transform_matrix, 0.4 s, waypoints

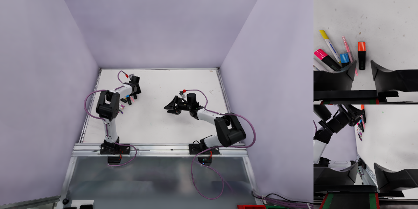R 255 -58 128, 33 85 -41, -2 -43 -90, 56. L 453 204 40, 57 17 -81, 31 -95 2, 47. Camera -170 9 975, 48 1 -88, 0 -100 -1
right matrix: 0.943 -0.019 0.332 0.255 -0.308 -0.432 0.848 -0.058 0.127 -0.902 -0.413 0.128; gripper: 0.056
left matrix: 0.760 0.314 0.569 0.453 0.265 -0.949 0.169 0.204 0.593 0.022 -0.805 0.040; gripper: 0.047

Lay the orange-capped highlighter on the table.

right matrix: 0.943 -0.021 0.332 0.255 -0.308 -0.433 0.847 -0.058 0.126 -0.901 -0.414 0.128
left matrix: 0.792 0.322 0.518 0.446 0.262 -0.947 0.188 0.206 0.551 -0.013 -0.834 0.011
